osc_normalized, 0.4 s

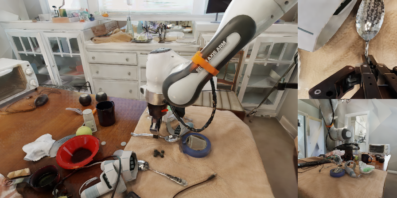R 627 85 35, 2 1 -100, -29 96 1, 7. Camera 384 532 507, 45 -73 -51, -85 -52 -1

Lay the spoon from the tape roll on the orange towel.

[0.013, 0.023, 0.088, 0.000, 0.000, 0.000, 1.00]
